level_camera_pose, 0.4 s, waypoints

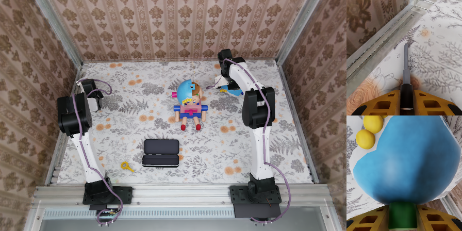R 303 880 680, 46 83 30, -9 -30 95, 24. L -479 946 682, -47 56 68, 82 0 57, 11. Camera 958, -2 87 49, 100 3 0
R576720420546583530491470595024 L380736420453556568582500557011

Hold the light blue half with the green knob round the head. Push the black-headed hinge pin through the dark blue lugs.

R576719420547583530491471595000 L381736420453557568582500557000
